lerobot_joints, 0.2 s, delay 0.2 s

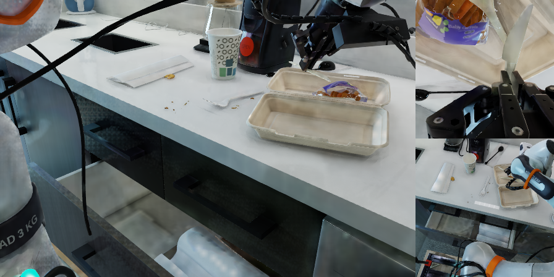R joints -80 60 77 -117 -39 139 -51, 634 -20 87, 25 48 -84, -88 48 1, 9. Camera -73 -385 309, 66 60 -46, 67 -74 0
{"j1.pos": -80.3, "j2.pos": 59.9, "j3.pos": 76.9, "j4.pos": -117.0, "j5.pos": -39.5, "j6.pos": 139.2, "j7.pos": -50.8, "grip.pos": 11}

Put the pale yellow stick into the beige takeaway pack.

{"j1.pos": -75.6, "j2.pos": 67.8, "j3.pos": 77.4, "j4.pos": -104.4, "j5.pos": -37.2, "j6.pos": 123.3, "j7.pos": -70.3, "grip.pos": 0}
